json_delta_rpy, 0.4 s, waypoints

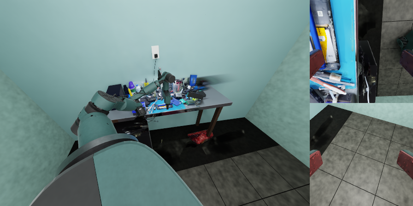R 654 -400 -23, 74 -1 -67, -2 -100 -1, 86. L 576 584 98, 0 -1 -100, -46 -89 0, 85. Base. Head 55 41. Camera 134 47 668, 41 68 -61, 82 -57 -8

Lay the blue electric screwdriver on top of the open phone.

{"done": true}
